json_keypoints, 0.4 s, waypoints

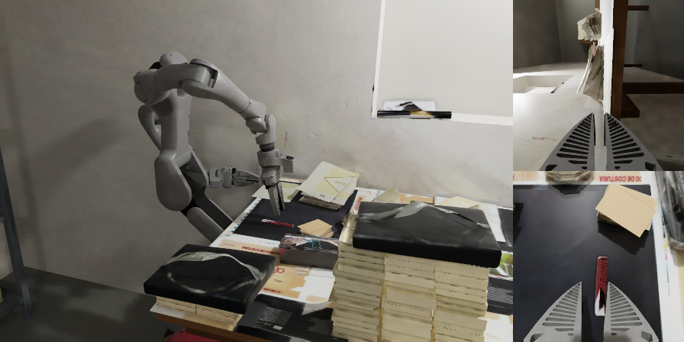R 481 -104 55, 20 0 -98, -2 -100 0, 41. L 261 240 24, 98 19 -1, -1 0 -100, 16. Camera 958 -1667 806, -32 88 -34, 94 34 0
{"right": {"points": [457.6, -103.3, 172.9, 481.8, -73.3, 55.2, 480.6, -134.2, 55.2]}, "left": {"points": [143.6, 216.4, 25.3, 261.2, 239.7, 5.9, 261.5, 239.7, 42.2]}}

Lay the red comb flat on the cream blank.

{"right": {"points": [462.4, -112.8, 173.3, 487.6, -82.2, 55.7, 484.3, -145.6, 55.6]}, "left": {"points": [143.6, 216.6, 25.4, 261.1, 239.9, 5.3, 261.5, 239.9, 42.9]}}
